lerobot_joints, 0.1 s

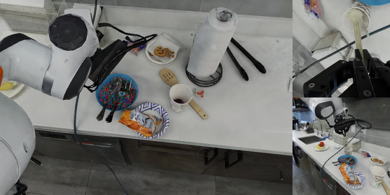R joints -23 -3 21 -127 25 156 -74, 645 -7 274, 54 13 -83, -68 64 -34, 9. Camera 167 -207 873, 46 2 -89, 2 -100 -1
{"j1.pos": -22.8, "j2.pos": -3.2, "j3.pos": 21.3, "j4.pos": -127.4, "j5.pos": 25.0, "j6.pos": 155.7, "j7.pos": -73.8, "grip.pos": 11}

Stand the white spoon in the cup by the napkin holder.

{"j1.pos": -21.2, "j2.pos": 4.3, "j3.pos": 22.7, "j4.pos": -123.8, "j5.pos": 21.3, "j6.pos": 160.3, "j7.pos": -69.8, "grip.pos": 1}
